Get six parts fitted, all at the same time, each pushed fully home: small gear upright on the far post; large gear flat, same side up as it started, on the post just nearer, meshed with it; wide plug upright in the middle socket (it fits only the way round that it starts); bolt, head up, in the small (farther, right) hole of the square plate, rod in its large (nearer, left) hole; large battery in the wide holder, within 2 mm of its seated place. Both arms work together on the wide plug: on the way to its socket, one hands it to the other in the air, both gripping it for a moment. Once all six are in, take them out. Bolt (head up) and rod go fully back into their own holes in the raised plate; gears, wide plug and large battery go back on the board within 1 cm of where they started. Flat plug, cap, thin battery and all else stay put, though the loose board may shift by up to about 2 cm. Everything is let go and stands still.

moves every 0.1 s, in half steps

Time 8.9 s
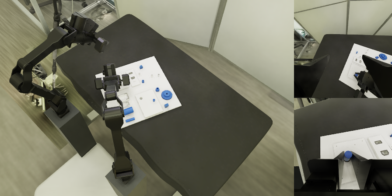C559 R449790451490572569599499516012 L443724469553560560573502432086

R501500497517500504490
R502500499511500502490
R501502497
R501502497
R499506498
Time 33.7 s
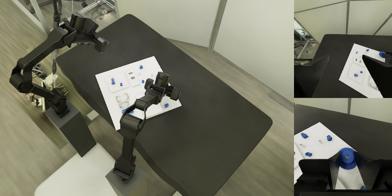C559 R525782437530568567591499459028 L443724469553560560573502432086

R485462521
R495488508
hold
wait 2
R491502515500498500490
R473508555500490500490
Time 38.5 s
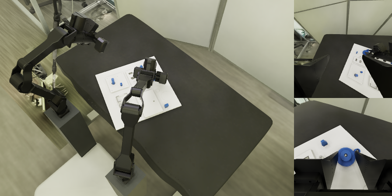C559 R506785460520570568596500472045 L443724469553560560573502432086

R467398436489528512500
R464404435487526513500
R480442461491516508500
R495476489
hold
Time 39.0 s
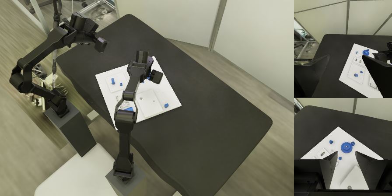C559 R501770450525577559590503457046 L443724469553560560573502432086

hold
R497496502
R497496502
hold
hold
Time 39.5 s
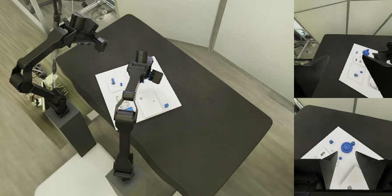C559 R501770451525577559591503458046 L443724469553560560573502432086

hold
R498502497499500503500
R487508487497506507500
R473518472492512514500
R463528457488518519500
R453534444483522522500
R447538432480528524500
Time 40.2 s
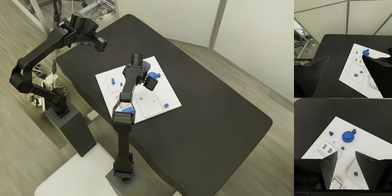C559 R493775441522585549583511445046 L443724469553560560573502432086

R445536421479532523500
R447536413478536521500
R449534409476538518500
R456530407475538516500
R461526409477536512500
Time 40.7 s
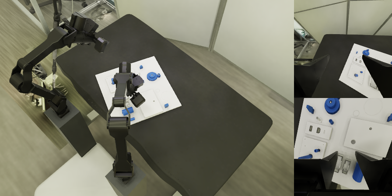C559 R480783419519595524559508420046 L443724469553560560573502432086

R468520412479536508500
R474516422482532505500
R482510434485526502500
R487508449490518499500
R492504469494510499500
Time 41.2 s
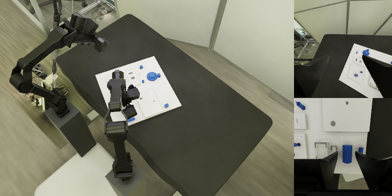C559 R475785402521597508540499408046 L443724469553560560573502432086

R497504488
hold
hold
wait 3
R500512500
R500524500499498498500
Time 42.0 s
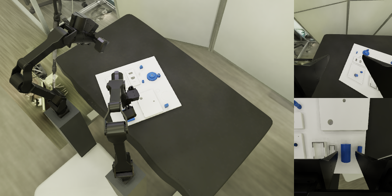C559 R475787401521597507538498408046 L443724469553560560573502432086

R503530501
R504530502499496498500
R501524502
R500518500
R500516500
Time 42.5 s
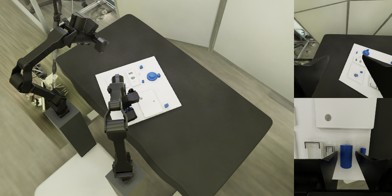C559 R476792401522597507540497409046 L443724469553560560573502432086

R499508503500500500460
R500504500500500500460
R500500500500500500470
R500500500500500500474
R498500501500500500474
R500500500500500500474
R499496503
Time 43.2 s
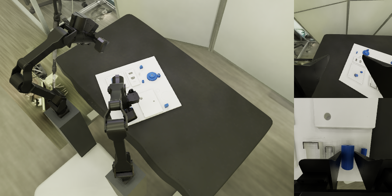C559 R476793401522597507540497409028 L443724469553560560573502432086

R499492506
R498490504
R500492500
R491460523
R483426544
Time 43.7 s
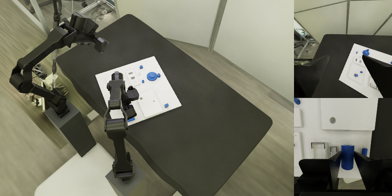C559 R475787405522597507541497409028 L443724469553560560573502432086

R485444533
R494484506
hold
hold
hold
R498502511
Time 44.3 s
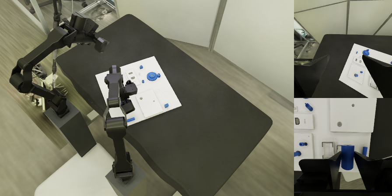C559 R473783407522597507541497409028 L443724469553560560573502432086

R489504535
R479506561
R472512572500502500490
R472516568
R481512545
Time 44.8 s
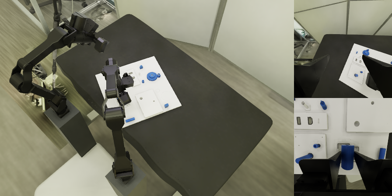C559 R468786421522597506540497408028 L443724469553560560573502432086

R493506519
R499500506
hold
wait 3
R500502500
R500508500
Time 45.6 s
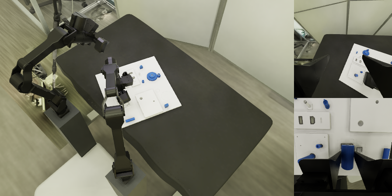C559 R468787423522597506540497408028 L443724469553560560573502432086

R500510500
R500508500
R500510500
R502510499
R502508499
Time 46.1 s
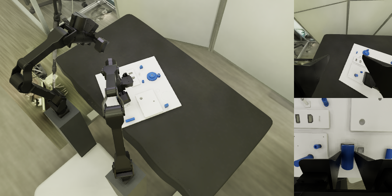C559 R468789423522597506540497408028 L443724469553560560573502432086

R501506502
R504508502
R501506502
R502506499
R501506502
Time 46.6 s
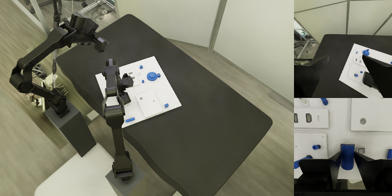C559 R468791423522597506540497408028 L443724469553560560573502432086

R500510500
R499510498
R499510498
R501510497
R501508497
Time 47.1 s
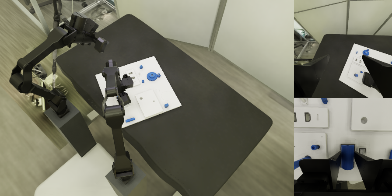C559 R468792423523597507540497408028 L443724469553560560573502432086

R501506497
R500500500
R500500500
hold
hold
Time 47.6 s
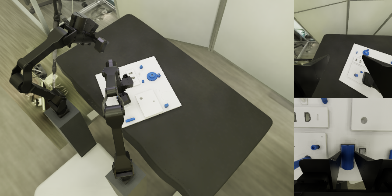C559 R468792423523597507540497408028 L443724469553560560573502432086

hold
R501500497
R501496494
R501502494
R501504497
R502504499
R502504499
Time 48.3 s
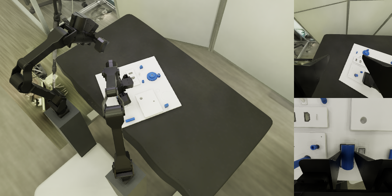C559 R468792423523597507540497408028 L443724469553560560573502432086

R499506498
R499508498
R501508497
R501508497
R500500500
R500500500500500500490
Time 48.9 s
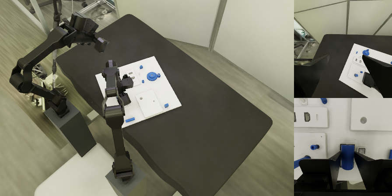C559 R468792423523597507540497408028 L443724469553560560573502432086

hold
hold
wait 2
R499500498
R499496498498500501490
R499502498
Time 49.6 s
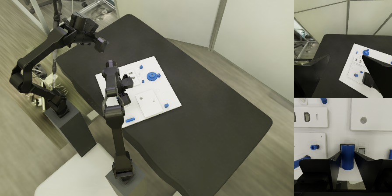C559 R468792423522597507540497408028 L443724469553560560573502432086

R500504500
R499504498
R499504498
R499508498
R500510500
R501508497
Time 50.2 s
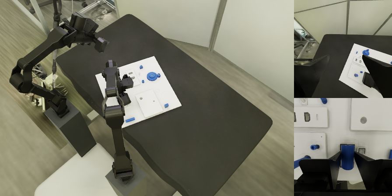C559 R468792423523597507540498408028 L443724469553560560573502432086

R501508494
R501508494
R501506497
R501508497
R501506497
R501506497
R501508497
R501508497
R501506497
R501502497
R499496498
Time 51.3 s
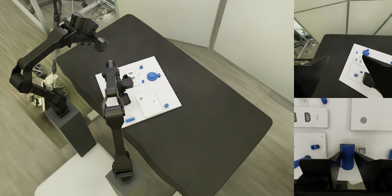C559 R468792423523597508540498408028 L443724469553560560573502432086

R500494500
R500492500
R499490498
R499488498
R500486500
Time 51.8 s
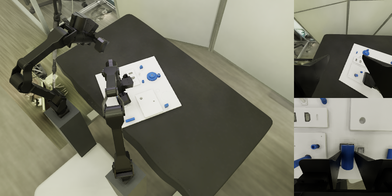C559 R468791422522597506540497408028 L443724469553560560573502432086

R500486500
R500486500
R500486500
R499484503
R499484503
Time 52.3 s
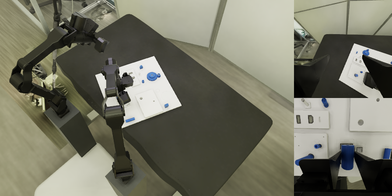C559 R468788423522597506540497408028 L443724469553560560573502432086

R499490503
R498494501
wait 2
R501502502
R500504500
R500508500
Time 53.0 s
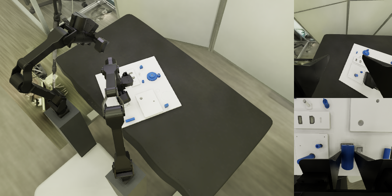C559 R467788423522597506540497408028 L443724469553560560573502432086

R498508501
R500508500
R500510500
R500510500
R500508500
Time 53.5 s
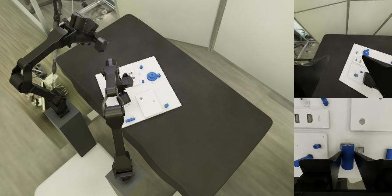C559 R467790423522597506540497408028 L443724469553560560573502432086

R503506501
R503508501
R503504501
R500504500
R500506500
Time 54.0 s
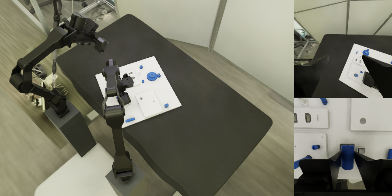C559 R468791423522597506539497408028 L443724469553560560573502432086

R500510500
R497510499
R497508499
R499510498
R500510496
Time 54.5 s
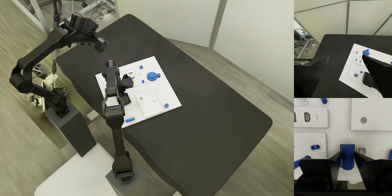C559 R468792423522597507540498408028 L443724469553560560573502432086

R500500500
hold
hold
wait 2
R501500497
R500498493
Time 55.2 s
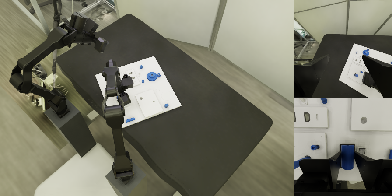C559 R468792423522597507540497408028 L443724469553560560573502432086

R500500493
R500502496
R501504497
R499506498
R500506500
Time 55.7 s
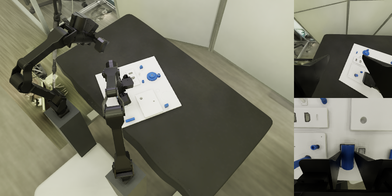C559 R468792423522597508540498408028 L443724469553560560573502432086

R499508498
R501508497
R500510496
R500508496
R500508496
R502508496
R502508496
R501508497
R500508496
R501506497
R502508496
R500508496
R499506498
R500502500
R500498500
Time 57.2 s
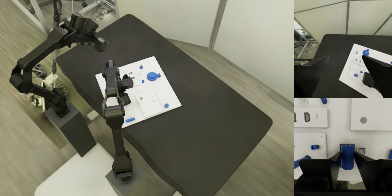C559 R468792423523597507540498408028 L443724469553560560573502432086

R498496501
hold
R498502501
R501506502
R500506500
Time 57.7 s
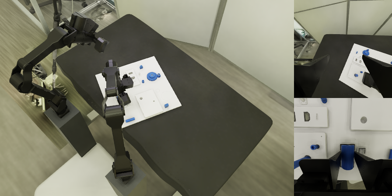C559 R468792423522597506540497408028 L443724469553560560573502432086

R500504500
R500506500
R500510500
R501510497
R500508496
R500508496
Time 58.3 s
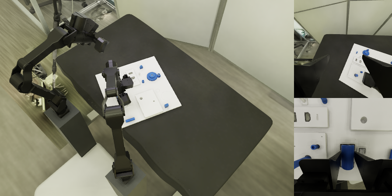C559 R468792423522597508540498408028 L443724469553560560573502432086

R501506497
R502506499
R502508499
R501508497
R502506496
R502506499
R501508497
R499506498
R501502497500500500490
R502496499
R502494499
R500492500
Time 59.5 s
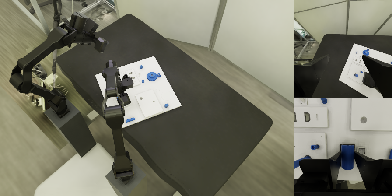C559 R468792423522597507540498408028 L443724469553560560573502432086

R500490500
R500488500
R500486500
R500486500
R498486501
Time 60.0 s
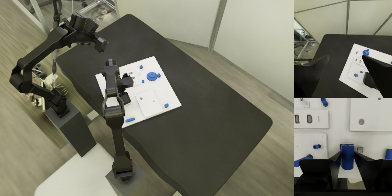C559 R468789423522597507540497408028 L443724469553560560573502432086

R500486500
R498486501
R498488501
R498492501
R498496501
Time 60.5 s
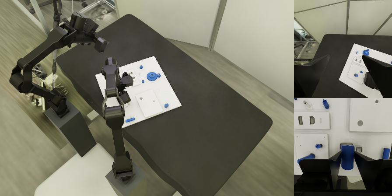C559 R468787423522597507540497408028 L443724469553560560573502432086

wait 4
R501502502
R501506502
R498508501
R500510500
R500510500
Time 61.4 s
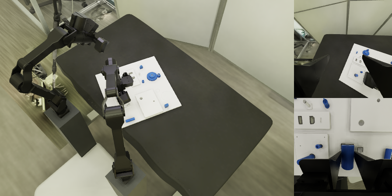C559 R468788423522597507540498408028 L443724469553560560573502432086

R502510499
R500510500
R500508500
R503508501
R503508501
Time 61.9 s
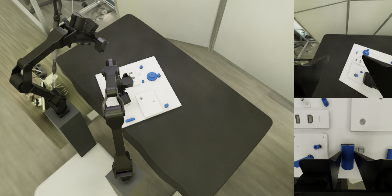C559 R468790423522597507540498408028 L443724469553560560573502432086

R503508501
R502508499
R502510499
R500510500
R500510500
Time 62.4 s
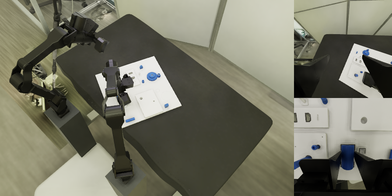C559 R468792423522597507540498408028 L443724469553560560573502432086

R499510498
R501510497
R501510497
R500500500
R500500500500500500490
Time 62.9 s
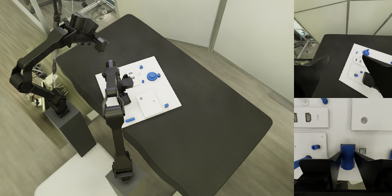C559 R468792423522597508540498408028 L443724469553560560573502432086

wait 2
R500504500
R500504500
R500502496497500499490
R500500493
R500500493497502499490
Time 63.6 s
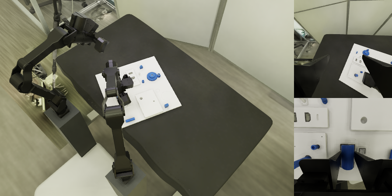C559 R468792423522597507540498408028 L443724469553560560573502432086

R500504496
R499504498
R500504500
R500506500
R500508500
R500510500
R501510497
R501508497
R500510496
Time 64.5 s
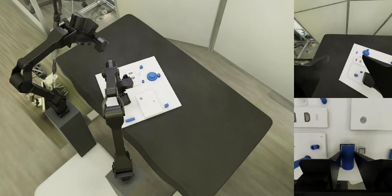C559 R468792423523597507539498408028 L443724469553560560573502432086

R501508497
R501508497
R501508497
R501508497
R501508497
R501508497
R501508497
R500504500
R499502498
R500498500
R500498500
R498502501
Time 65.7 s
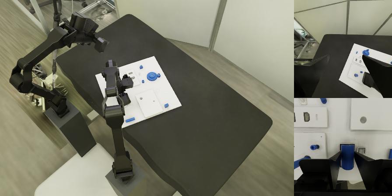C559 R468792423523597506539497408028 L443724469553560560573502432086

R498506501
R501506502
R502506499
R501510497
R501512497
R501510497
R501508497
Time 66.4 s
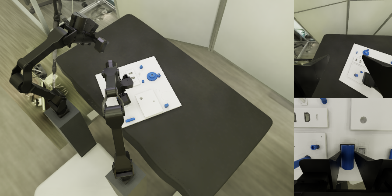C559 R468792423523597507539498408028 L443724469553560560573502432086

R501508497
R501508497
R501508497
R501508497
R501508497
R501508497
R501502497497500499514
R502498496497500499513
R502480499498500501513
R500462500
